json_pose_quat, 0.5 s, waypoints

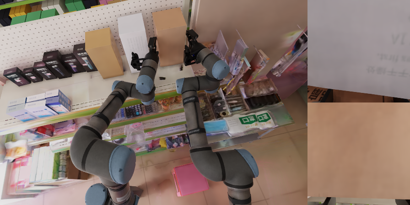R 898 199 160, 60 78 -18, 15 11 98, 88. L 808 328 158, 95 26 -18, 15 12 98, 88. Camera 190 -21 868, 37 26 -89, 43 -90 -9
{"right": {"position": [0.898, 0.199, 0.160], "rotation": [0.188, 0.265, 0.721, 0.612], "gripper": 0.088}, "left": {"position": [0.808, 0.328, 0.158], "rotation": [0.406, 0.442, 0.627, 0.497], "gripper": 0.088}}

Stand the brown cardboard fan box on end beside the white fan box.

{"right": {"position": [0.893, 0.189, 0.155], "rotation": [0.179, 0.262, 0.725, 0.611]}, "left": {"position": [0.790, 0.329, 0.155], "rotation": [0.406, 0.447, 0.628, 0.491]}}
